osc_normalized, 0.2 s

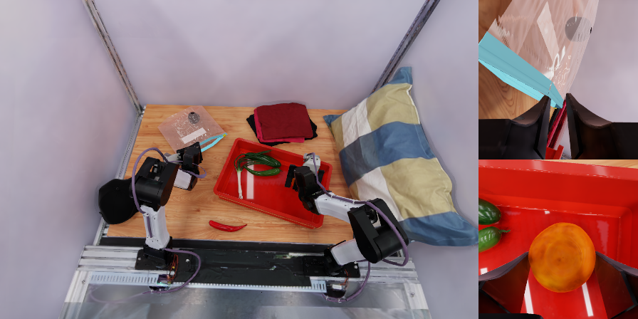R 335 -222 45, 81 -14 -57, -18 -98 -2, 81. L 478 237 64, 89 26 -37, 36 10 93, 20. Camera -166 32 995, 53 1 -85, 3 -100 1

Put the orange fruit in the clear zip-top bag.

[-0.004, -0.001, -0.003, 0.000, 0.000, 0.000, 0.08, -0.001, -0.002, 0.003, -0.002, -0.003, -0.008, 1.00]
